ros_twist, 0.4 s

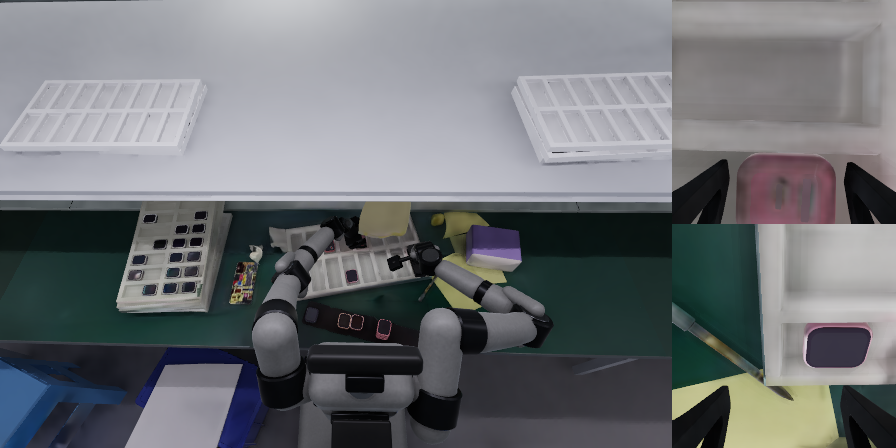R 411 -229 85, 3 -15 -99, 98 20 0, 58. L 558 -32 23, 9 -48 -87, -98 -19 0, 61. Camera -109 26 1220, 52 3 -85, 2 -100 -3

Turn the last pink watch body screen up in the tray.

right_twist: {linear: {x: 0.000, y: 0.000, z: 0.000}, angular: {x: 0.00, y: 0.00, z: 0.00}}
right_gripper: {position: 0.060}
left_twist: {linear: {x: -0.002, y: -0.002, z: 0.000}, angular: {x: -0.01, y: 0.01, z: -0.01}}
left_gripper: {position: 0.007}
